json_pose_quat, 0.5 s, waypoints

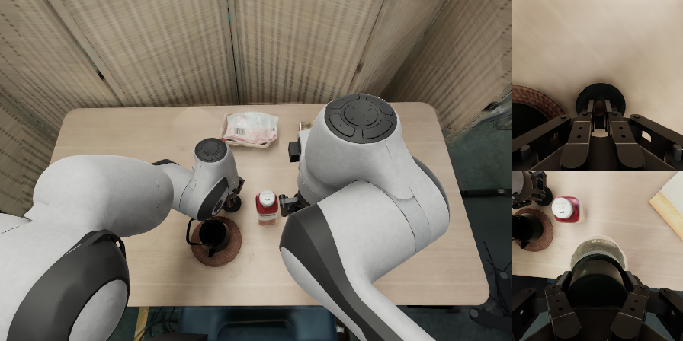R 352 -109 332, 0 0 -100, 16 -99 0, 61. L 469 98 31, -1 -2 -100, 77 -63 0, 11. Camera 177 -23 901, 42 5 -91, 5 -100 -3
{"right": {"position": [0.352, -0.109, 0.332], "rotation": [0.001, -0.997, -0.080, 0.000], "gripper": 0.061}, "left": {"position": [0.469, 0.098, 0.031], "rotation": [0.005, 0.904, 0.427, -0.009], "gripper": 0.011}}

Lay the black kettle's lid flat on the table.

{"right": {"rotation": [0.000, -0.997, -0.080, 0.000], "gripper": 0.021}, "left": {"position": [0.478, 0.100, 0.030], "rotation": [0.001, 0.904, 0.428, -0.004], "gripper": 0.000}}
